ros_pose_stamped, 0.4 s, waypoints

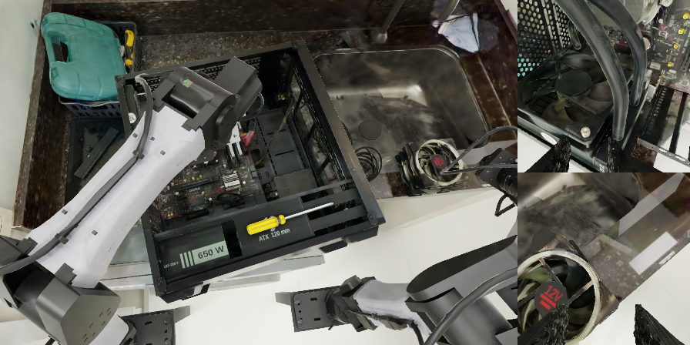R 235 -577 169, 53 -40 -75, -65 -76 -5, 43. L 341 78 214, 41 38 -83, -86 -13 -49, 27. Camera 60 -2 739, 34 -12 -93, -13 -99 8
right_pose: {position: {x: 0.2345, y: -0.5768, z: 0.1691}, orientation: {x: 0.874, y: -0.332, z: 0.339, w: 0.100}}
right_gripper: {position: 0.0432}
left_pose: {position: {x: 0.3412, y: 0.0779, z: 0.2142}, orientation: {x: -0.749, y: 0.594, z: -0.044, w: 0.290}}
left_gripper: {position: 0.0268}

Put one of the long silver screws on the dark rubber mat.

right_pose: {position: {x: 0.2346, y: -0.5768, z: 0.1693}, orientation: {x: 0.874, y: -0.332, z: 0.339, w: 0.100}}
right_gripper: {position: 0.0433}
left_pose: {position: {x: 0.3502, y: 0.0713, z: 0.2157}, orientation: {x: -0.752, y: 0.587, z: -0.070, w: 0.292}}
left_gripper: {position: 0.0277}
